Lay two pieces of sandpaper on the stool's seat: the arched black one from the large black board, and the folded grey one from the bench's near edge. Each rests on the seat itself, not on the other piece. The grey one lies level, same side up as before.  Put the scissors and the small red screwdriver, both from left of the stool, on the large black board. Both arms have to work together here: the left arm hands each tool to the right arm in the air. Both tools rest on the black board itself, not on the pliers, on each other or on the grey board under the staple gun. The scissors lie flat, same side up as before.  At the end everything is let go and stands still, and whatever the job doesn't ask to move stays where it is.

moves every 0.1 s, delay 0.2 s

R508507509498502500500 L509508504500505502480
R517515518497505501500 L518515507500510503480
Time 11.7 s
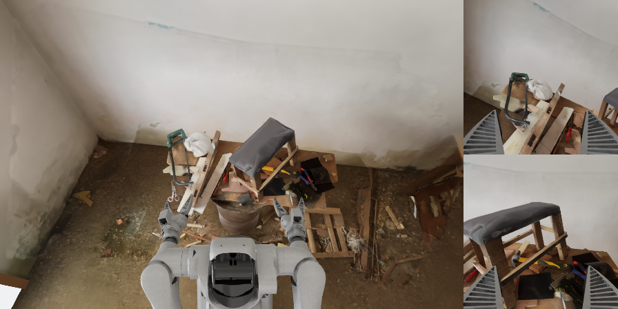C556 R565805390501540592600500499119e543762231 L435805391501536593594468511119e450762229

R529523532496508501500 L531526513500517505491e449521512
R537529541494510502500 L541535517500523507500e438528521
R540530547494512502500 L547537519501526509500
R540528550495512502500e507557580 L546536520502526509500
R541529550494513502500e505545582 L545536521502525508500
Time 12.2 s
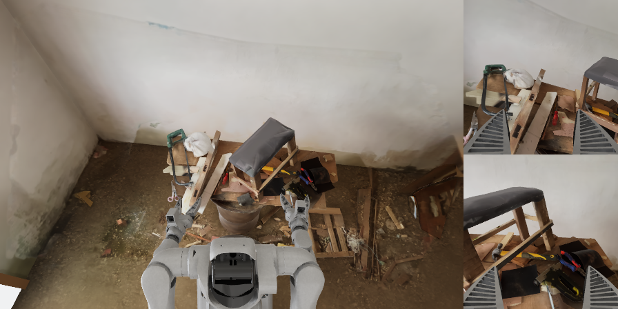C556 R578817402511549587599501487119e544783249 L449818396523538590596476486097e433770235

R540529550494513503500 L545536521502526508500
R539529549495515505500 L544535521502526509500
R540530548494518505500 L542535522502525509500
R539530548494520506500 L541535523502525509500
R537530550495521507500 L540535524502525509500
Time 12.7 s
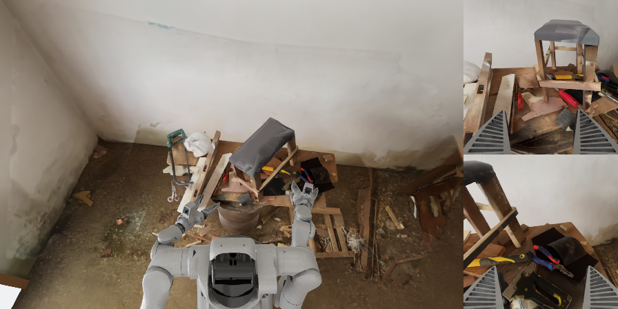C556 R600835424529560575592503462119e542801289 L473838404555543572582488444097e411784260

R535529550495523508500 L539534525502525509500
R533527550496524509500e496471590 L537532526503524509500
R528521549497523508500e505467581 L533529527503522508500
R527518544498522507500 L530526527503520507500
R521512537499517506500 L524519525503516506500
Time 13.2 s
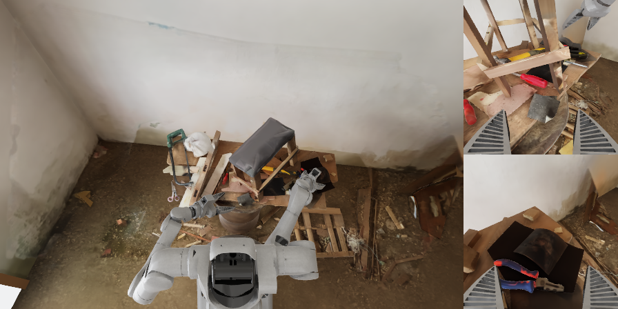C556 R621854444547573550569505428119e537793332 L496859410575552542550497414097e402791296

R516508533499514505500 L519513523503513505500
R513503522499510503500 L515508516502509503500
R509499516500506502500e515485520 L510503512501506502500
R506499508500503500500e510495508 L505501507501503501500
R505498503 L502499505
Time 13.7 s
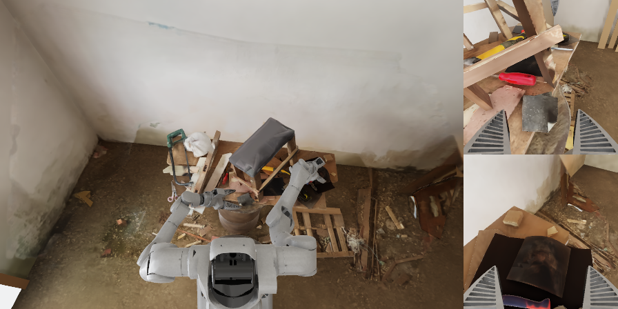C556 R630862458551579534547507412119e543778357 L507869418578558524528502404097e407791322

R501498502
R500498502
R500498502
R500498502
hold
hold
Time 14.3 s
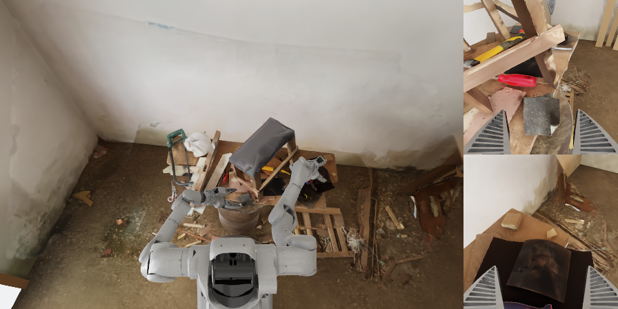C556 R631862459552579533546507411119e546777359 L508869419578558523526503404097e408791325

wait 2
R507511504 L506505502
R514522509 L513510503
R518526509 L519513505
R518525508 L522516507
R515520505 L520516507
R511515503 L515514506
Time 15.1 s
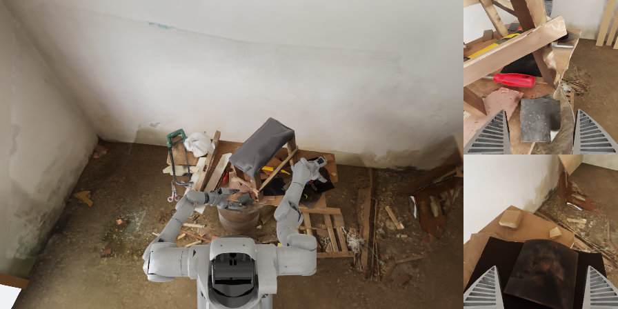C556 R635870462552579533546507411119e552774363 L513874420578558523526503404097e412792327

R507510502 L510511505
R506507502 L507508503
R504504502 L505505502
R504502501 L503504501
R503500501501500500460 L502502501500500500469
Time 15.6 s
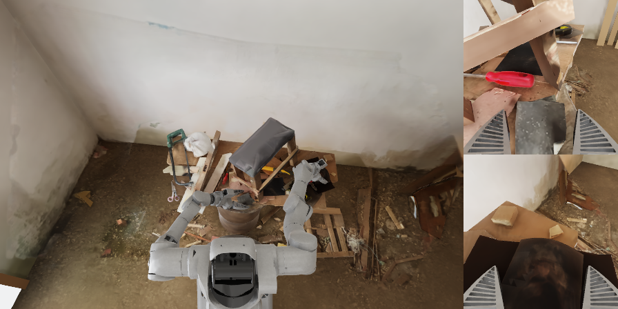C556 R638877464552579533546507411119e561767368 L519880422578558523526503404097e418792332

R502499500501500500460 L501500501500500500469
R499501498500500501460 L500499501500500500485
R497504497499500501478
R498503497499500501487
R499501499
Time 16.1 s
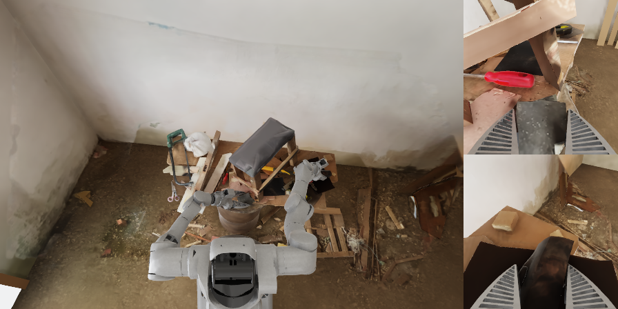C556 R640876465553578534545508411061e562767368 L520881422578558523526503404071e419792333

L500500500500500500506
hold
hold
hold
hold
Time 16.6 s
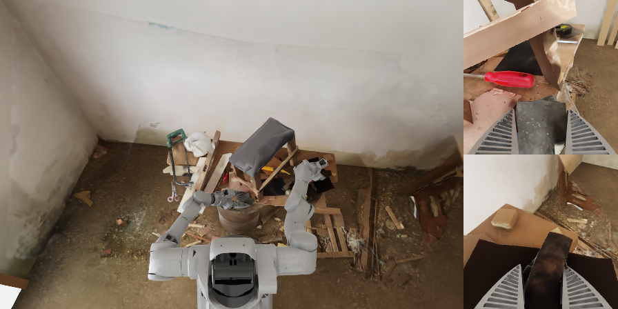C556 R639877464552578533545508411054e562767368 L520881422578558523526503404071e419792333

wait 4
R498491499500500500495 L498496498500500500508
R497481498500500500495 L496491496
R496479498500500500495 L495490494
R495479499500499500495 L495491493
R496483500500499500495 L496493494
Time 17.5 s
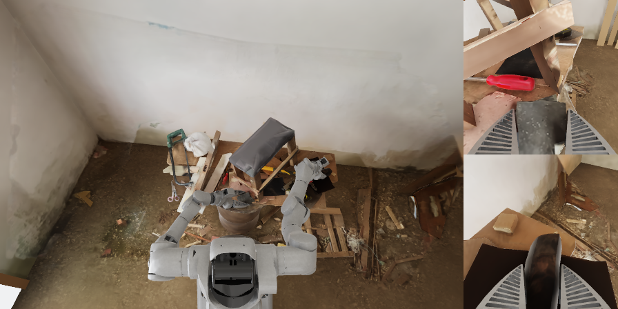C556 R639871464552579533545508411048e558770366 L519878422578558523526504403071e417792332

R497489500500500500495 L497495496
R497495501500500500495 L499498497
R498498502501500500495 L499500498
R499499501501499500495
R499499501500499500495
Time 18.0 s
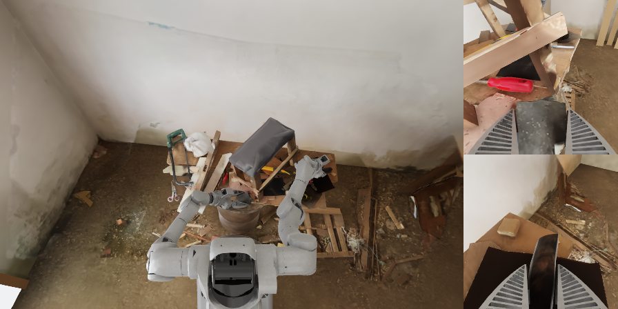C556 R638866463552579533545507411038e554772364 L518875421578558523526504403071e415793329

R499499502500500500495
R499499502
R501497503
R501497502501500499508
R501498501
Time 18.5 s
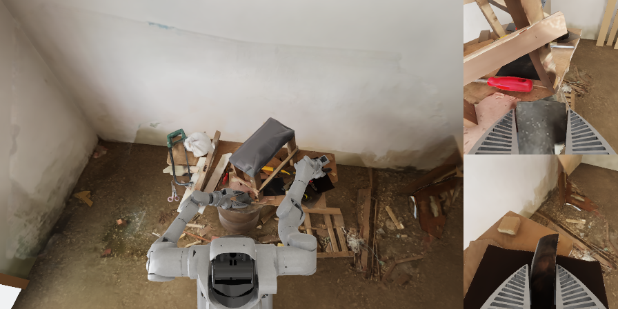C556 R638866463552579533545507411035e553773364 L518875420578558523526504403071e415793329

hold
hold
hold
R496489501500496499500 L496490495500498497500
R493476503501492498500 L492480491500496495500
R487459503501487497500 L487466484500493493500
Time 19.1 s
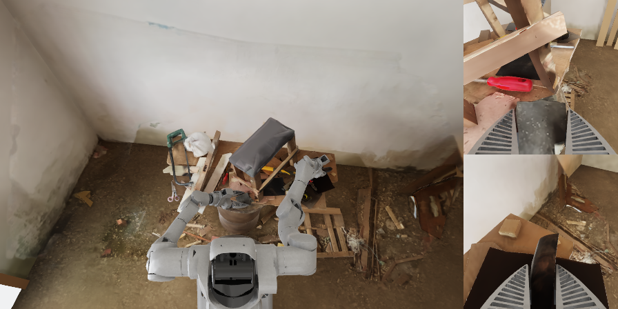C556 R638864464552578534546508412035e553774363 L518874420579557524527504404071e414793327

R483448502501484497500 L484454480500491491500
R482442502502482496500 L490449481500491493500
R483441502502482496500 L496447486500491496500
R486441501502483495500 L500442492501492497500
R487439502502483495500 L501441495501492497500
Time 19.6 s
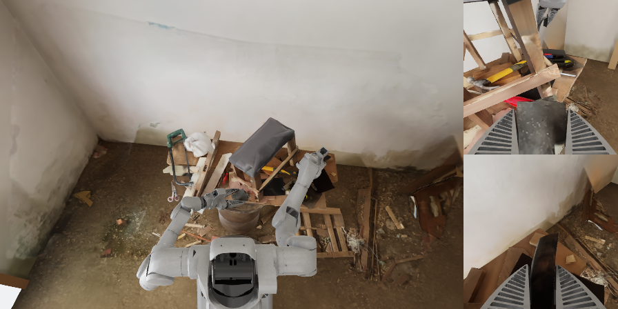C556 R630839467546574550568508427035e549781356 L512851416581547536540501409071e407794309

R485439502501482495500 L502440497501492497500
R488438501501482494500e583505485 L503439498501492497500
R479437503500479493500e589495487 L503438501501491497500
R468430505499474491508e589485489 L503437503501491498500
R453438509497472491500e579474497 L507442517500492499500
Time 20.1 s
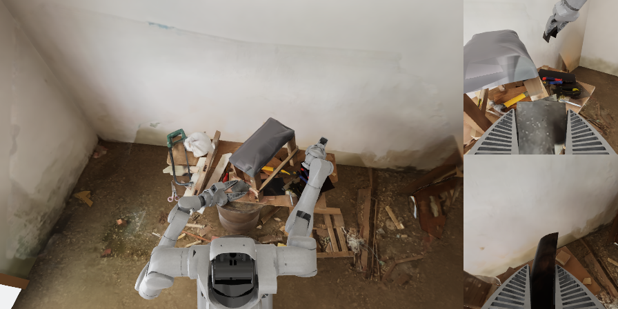C556 R619814472533569565585508448033e563784353 L511821415576542549554500416071e407794301

R445448512495473491500e567464507 L511445532499493499500
R445466516493479493500e544461516 L517460548497496501500
R457480520494487494500 L521474558496498502500
R460487524496491496500e498469528 L520486564495498503500
R453488526497490498500e483473531 L521492564494499503500
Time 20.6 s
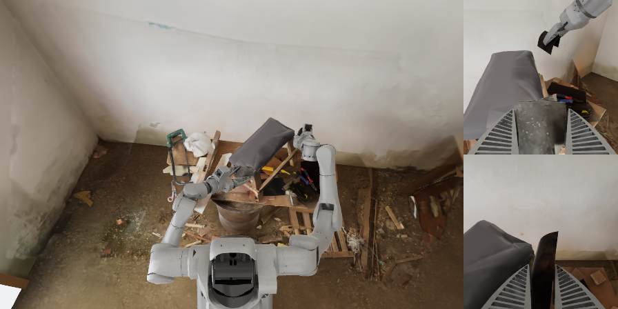C556 R589797478510571570599499488031e588774355 L517800427571545554562496422071e417795321

R446494524496489499500 L520495559494500503500
R451494522497490498500 L518495554495500503500
R461499518498492499500e492479516 L516500542496500502500
R469505514499494499500e498485509 L515504533498501502500
R487505511 L512508521
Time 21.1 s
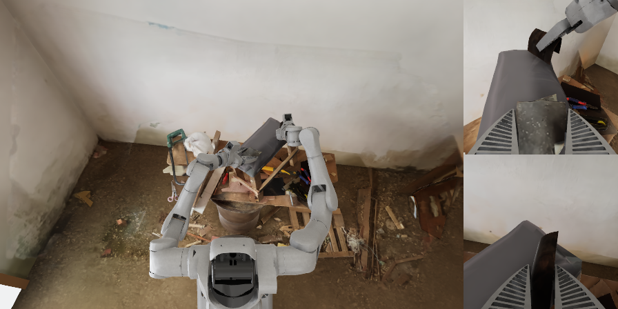C556 R565797488500576565600495506031e583762366 L526801454567555549564490424071e428783352

R492508508 L508509514
R495509504 L505508507
R497509502e509495499 L503506505
R502507500e511494499 L501503503
R512499501 L500501502
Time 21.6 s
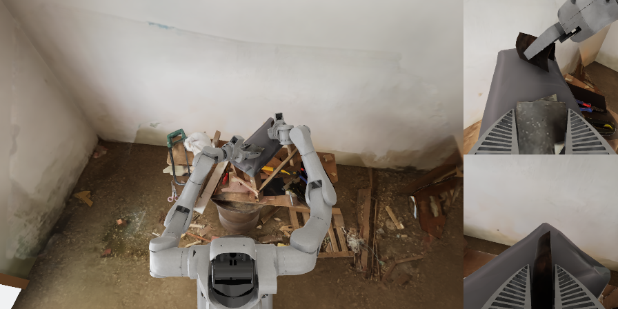C556 R555801492497576565599495510031e581760368 L530805461567557547563490423071e431779358

R510500500 L500500502
R507501500 L500500502
R507501500 L500500502
R507501500 L500500502
R507501500
R507502500
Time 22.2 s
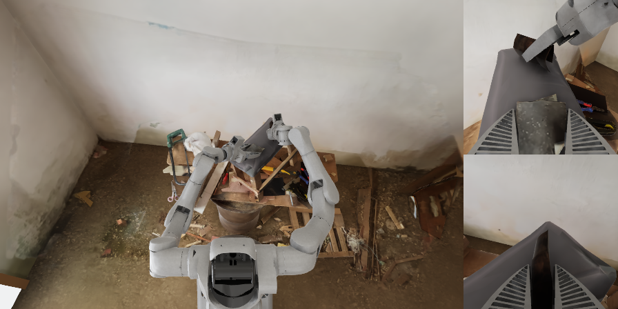C556 R555802492497576565599496510031e584759368 L530805462567557548563490423071e431779358

R507502500
R507502500
R507501500
R501500503 L500500500500500500506
R495498506
R493497507
R493495507e499489506
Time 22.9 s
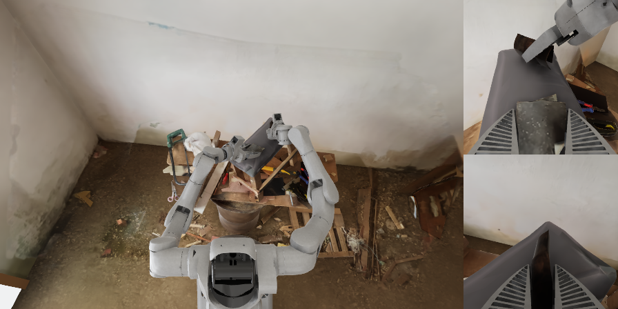C556 R555802493498576565599495509031e583758368 L530805462567557548563490423071e431779358

R497496504500500499540e503491503 L500500500500500500533
R503492504501501500540 L500500500500500500533
R503495502501501500540 L500500500500500500520
R502498501500500500540
R501498501500500500540
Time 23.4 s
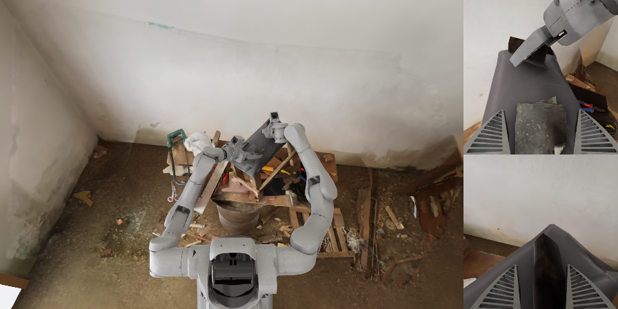C556 R552802494499577564599494509072e582756370 L530805462567557548563490423101e431779358

R502498501500500500526
R502499500500500500512
hold
hold
hold
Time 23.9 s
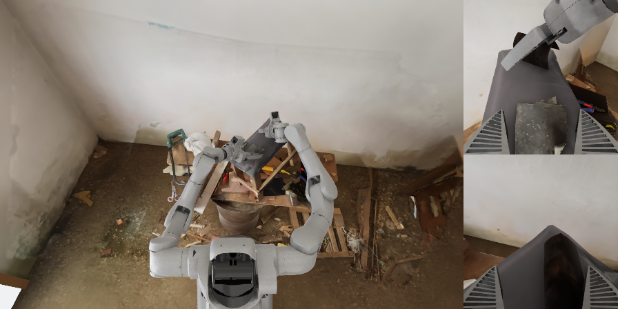C556 R553801495498577564599494509118e582755370 L530805462567557548563490423102e431779358

hold
R502489493 L492490494
R505479486 L485480487
R509476468501497500500 L464478479500496500500
R511477453502494501500e550503471 L449482473501494501500
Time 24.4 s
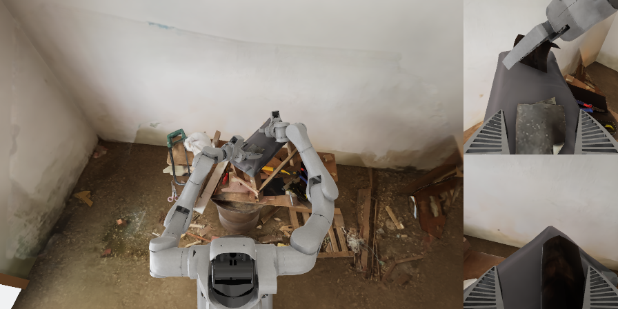C556 R553797493498576564599495509119e585755368 L529802461567556548563491423102e429779357

R513494442504490501500e567506450 L435496472502491503500
R516505439506488502500 L419501473503488504500e426493455
R513514433505486503500 L407508468503486505500e433502440
R514521431504486502500 L409515466503486506500e446506431
R512524430503486501500 L427526468501488505500
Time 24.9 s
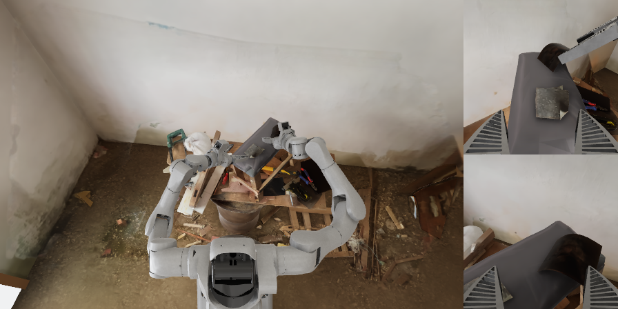C556 R555788468482570569596499526119e608756349 L505795451562554558572492431102e409779346

R511527428502486501500 L439528471499488503500
R505531424503483500500e498543417 L443536472497488502460
R498539409502478502500e483570407 L447541473496488502460e479494442
R497551397501474501460e481563397 L449548476494487502462e481490449
R501559394501473499460e483544393 L450552478493487503487
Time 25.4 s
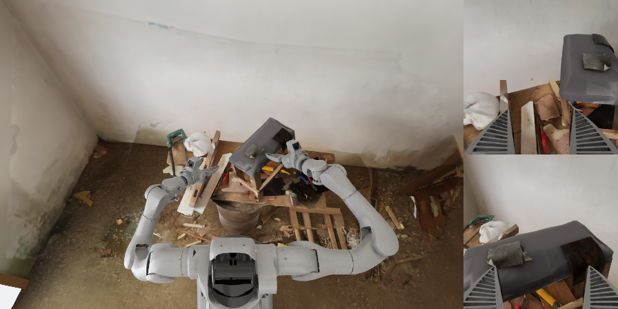C556 R554786446463560571588497548119e624752316 L468805439542556571587498450072e394782315

R491563404500471495460e488520412 L454554479493487502495
R475560417500470492473e495502441 L454555480493487501500
R460550442500472492482e502491479 L455555481492486501500e499497472
R454537465502475493500 L453555482492486501500e500497478
R456530478504476492500 L454553482493487502500
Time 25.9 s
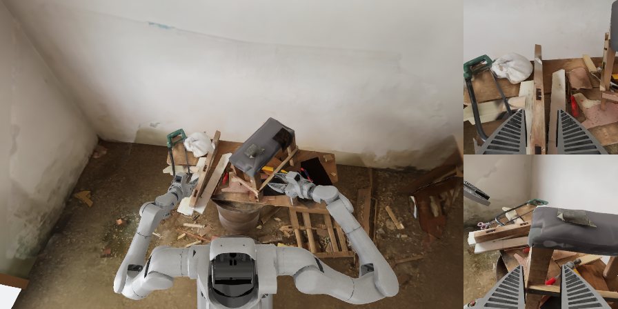C556 R546806412439560552558489581049e621764289 L443830430523564573596498473045e390781295

R456527481505476491500 L453553482493486502500
R461522485505478491500 L458549484493487501500
R465518489505479492500e503495540 L461546485494488500500
R473511495505483494500e494519529 L467537488495490501500
R472501504507486496500e487533523 L473531490496491501500
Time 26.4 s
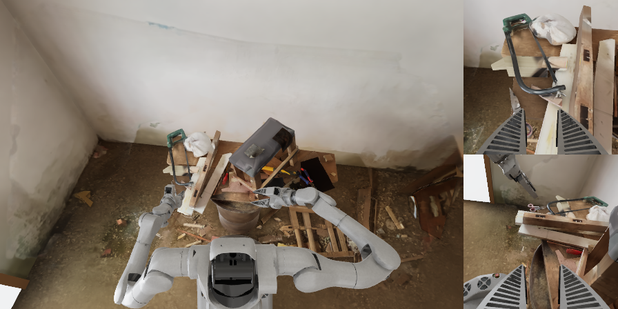C556 R524825396432568527519482596047e625756300 L420855422504573568600499496045e393782287

R479493509506491498500 L482520495497494500500
R486495505503494499500 L489513497498496500500
R493498502502497500500e492514503 L495505500
R497498503e495510498
L500498502
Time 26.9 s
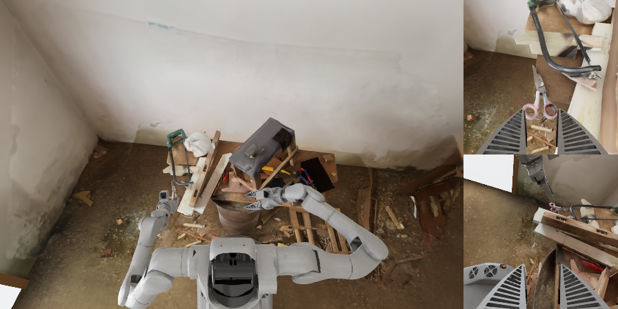C556 R515828395432571518499476597047e621765309 L409868418495577563600500508045e395784285

R500502498 L500498502
R500502498 L500499501
hold
hold
hold
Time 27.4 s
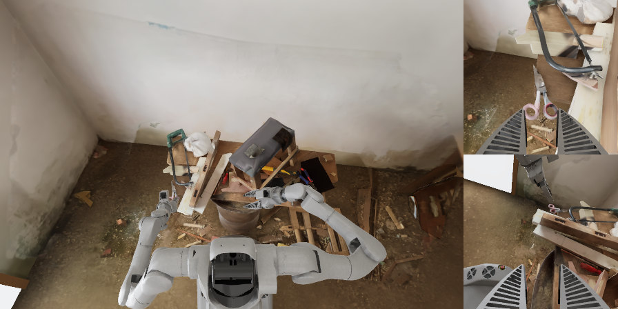C556 R515828395432571518499475597047e620767308 L409868418495577563600500508045e395784285

R511493505499505502489
R521485510497510503489
R537479511494517506494e502498472
R548474514493522508500e494511463
R551477510490524510500
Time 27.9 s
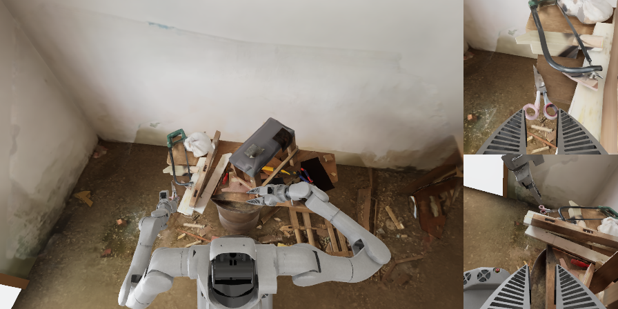C556 R521821400432568525510475596035e621764305 L409868418495577563600500508045e395784285

R550477510489524511500
R548474521491524510500
R547473529492523508500
R542474542493521505500
R537475553494519502500
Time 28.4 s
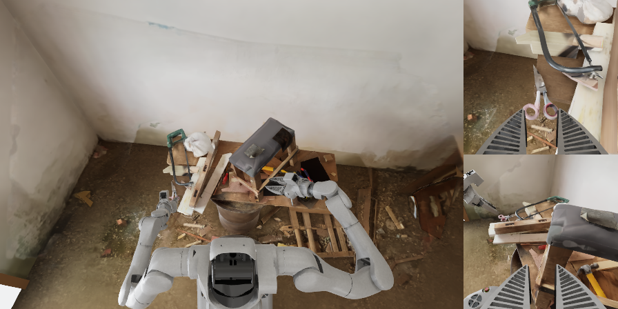C556 R546805411436563544551492586035e619768296 L409868418495577563600500508045e395784285

R529479562495515498500
R523480569496513496500
R521477575498511494500e495479576
R519473581499509493500e482486583
R514472587498509493500e471485591
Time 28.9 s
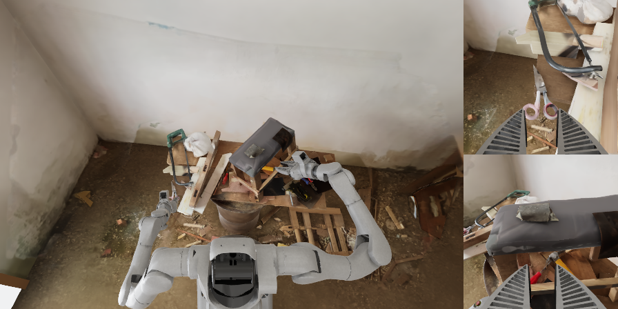C556 R560802436449569551573504568035e620762318 L409868418495577563600500508045e395784285

R511470593498510494500e462477595
R508469590498509494500e458470589
R505468584498508494500e455463579
R499473565500505497500e462469556
R495482546501503499500
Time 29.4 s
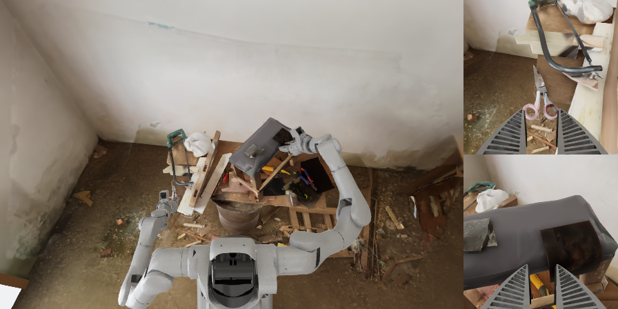C556 R568802469465579550582500557035e608757350 L409868418495577563600500508045e395784285

R494501529
R492509521
R494512514
R495511510
R496507507
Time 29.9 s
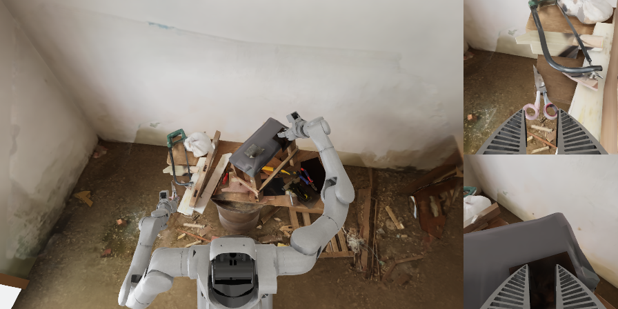C556 R567801487469580551585498553035e595749366 L409868418495577563600500508045e395784285

R497505505
R498503504
R498502503
R498501502
hold
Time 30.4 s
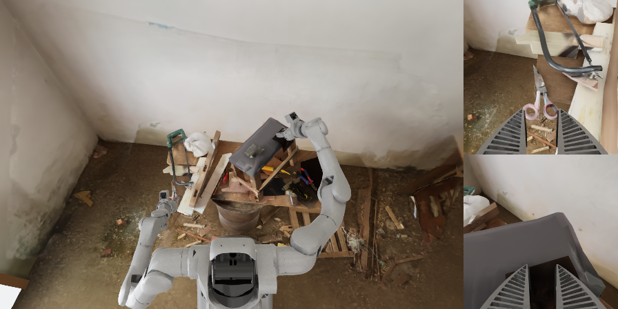C556 R566805489469580551585499553035e593750367 L409868418495577563600500508045e395784285

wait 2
R499501501
R498501502
R496501503
R495501504
R495500504
R495500503
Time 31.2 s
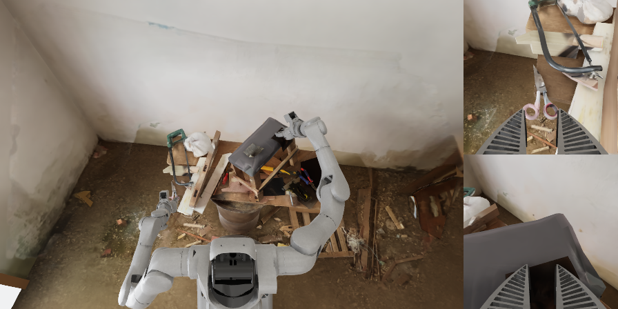C556 R564804490469580552585499553035e592750368 L409868418495577563600500508045e395784285

R495501503
R497501502
R498501501
hold
R500501500
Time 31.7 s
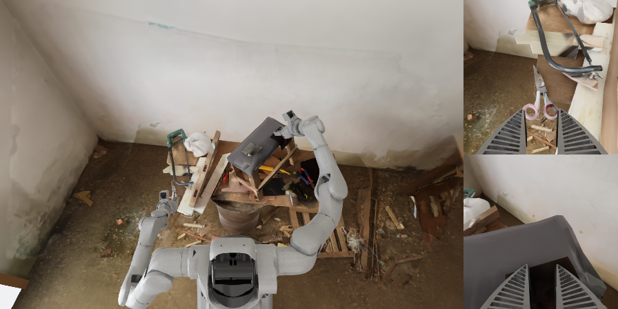C556 R563804492469580552585498553035e590749369 L409868418495577563600500508045e395784285

R500500500
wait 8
R502501499
R504501497
R505501496
R505502496
R504501496
R503501496
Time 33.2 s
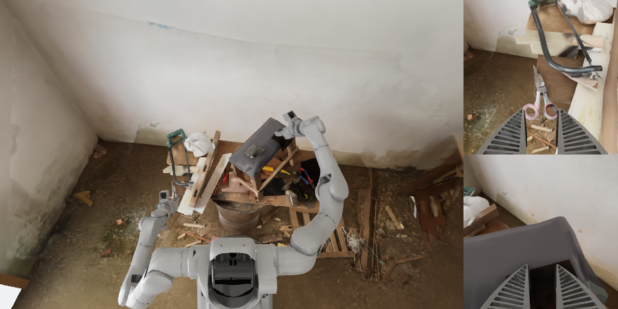C556 R564804491469580552584498553035e591749368 L409868418495577563600500508045e395784285

R502500497
R502501497
R502500498
hold
hold
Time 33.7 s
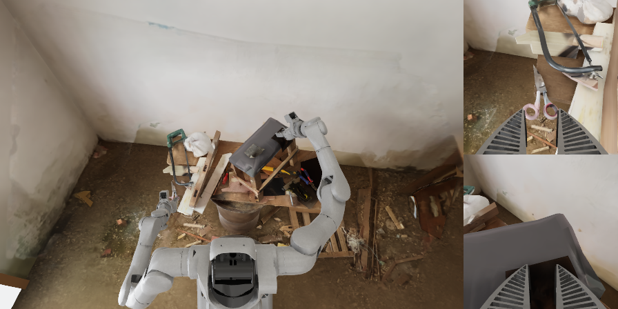C556 R566805490469580552584498554035e593750367 L409868418495577563600500508045e395784285

hold
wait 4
R503492497500499501515
R506483494501498501515
R522486480503493503509
R535495466505487505500
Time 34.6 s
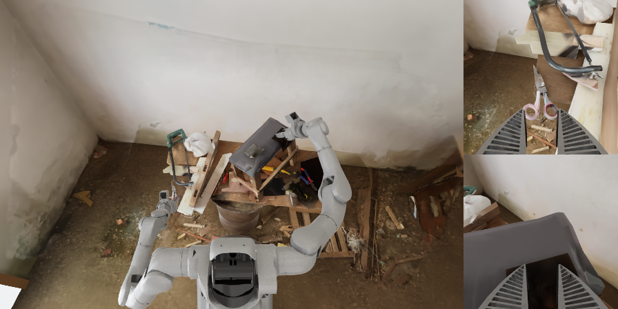C556 R567803488468580551584499554044e595750365 L409868418495577563600500508045e395784285

R547512461506486505500
R546522461506486505500
R528539477503491503500
R512551493
R497548500
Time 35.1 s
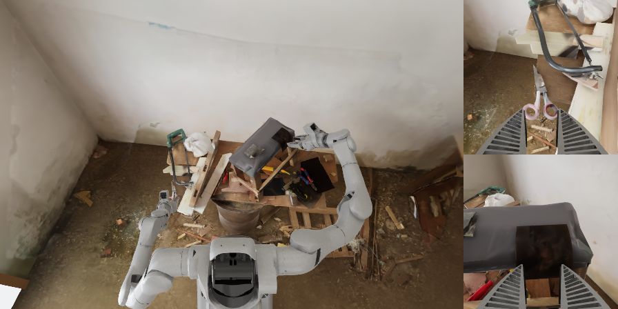C556 R582805473450572549570500571049e610753350 L409868418495577563600500508045e395784285

R496542501
R496529502
R497520501
R498510501
R499505500
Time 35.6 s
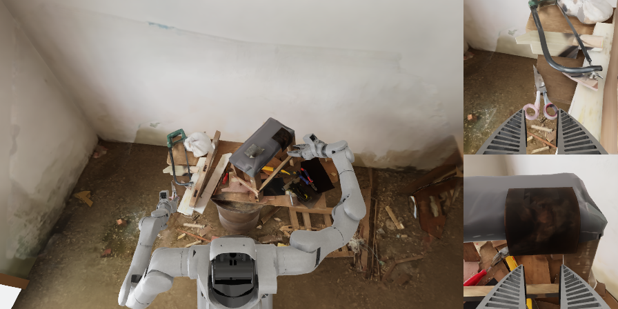C556 R583824473449571548569501572049e607760349 L409868418495577563600500508045e395784285

R500502500
hold
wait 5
R495501506500499500500
R491501511500498500500
R486497514501497501500
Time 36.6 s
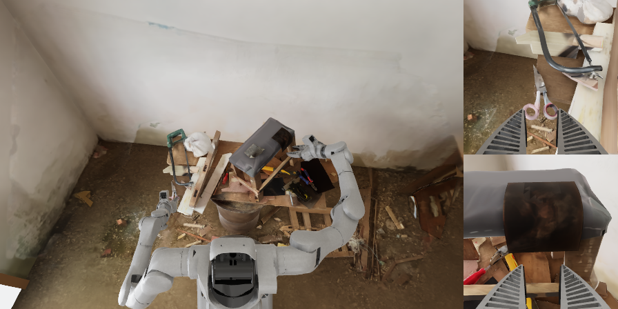C556 R582826473449572548569501572049e606760350 L409868418495577563600500508045e395784285

R486495515501496501500
R492488508
R498478503
R503476499
R504474498
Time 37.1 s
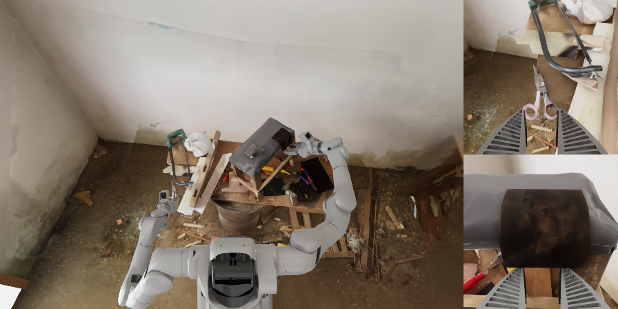C556 R578825477447572545565500576049e600759357 L409868418495577563600500508045e395784285

R502473499
R502472500
R499472503
R497472505
R493473507
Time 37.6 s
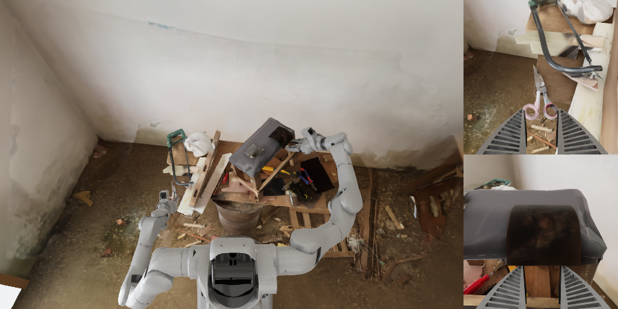C556 R579815476447572545565500576049e604756356 L409868418495577563600500508045e395784285

R490475509
R486481512
R482486513
R483491512
R485495512
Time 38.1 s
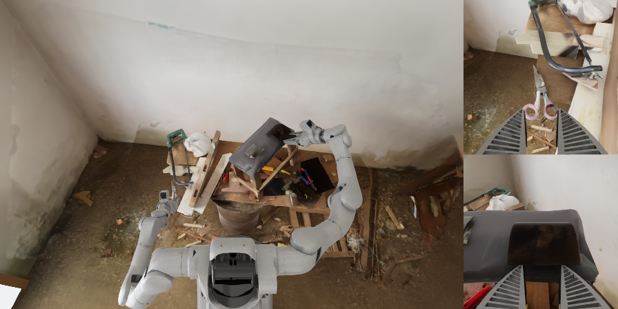C556 R575805480447571546566500575049e602752359 L409868418495577563600500508045e395784285

R490497509
R492497506
R497498503
Re503496500
Re504496499
